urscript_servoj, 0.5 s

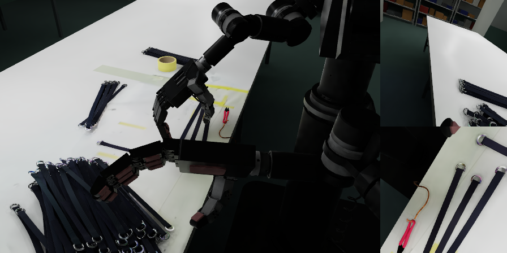R joints 133 -103 -132 -66 9 58 15, 390 20 118, -25 73 -63, 59 -40 -70, 104, tips -35 86 166, 35 195 215, 31 222 191, 29 242 160. L joints 95 61 138 119 76 -68 147, 282 479 209, 57 -2 -82, -53 -77 -35, 122, tips -34 -91 164, 69 -223 214, 66 -250 188, 62 -267 155. Camera 134 862 704, 26 -78 -57, -95 -32 0
servoj([2.3163, -1.7952, -2.3083, -1.1465, 0.1565, 1.0145, 0.2621]) # right
rq_move(28) # right
set_thumb([-0.035, 0.086, 0.166]) # right
set_index([0.035, 0.195, 0.215]) # right
set_middle([0.031, 0.222, 0.191]) # right
set_ring([0.029, 0.242, 0.160]) # right
servoj([1.6506, 1.0700, 2.4107, 2.0835, 1.3350, -1.1920, 2.5686]) # left
rq_move(0) # left
set_thumb([-0.034, -0.091, 0.164]) # left
set_index([0.069, -0.223, 0.214]) # left
set_middle([0.066, -0.250, 0.188]) # left
set_ring([0.062, -0.267, 0.155]) # left

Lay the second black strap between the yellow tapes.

servoj([2.2812, -1.8773, -2.3246, -1.1578, -0.1445, 1.1382, 0.5864]) # right
rq_move(27) # right
set_thumb([-0.035, 0.086, 0.167]) # right
set_index([0.034, 0.195, 0.215]) # right
set_middle([0.031, 0.221, 0.190]) # right
set_middle([0.065, -0.250, 0.188]) # left
set_ring([0.061, -0.267, 0.155]) # left
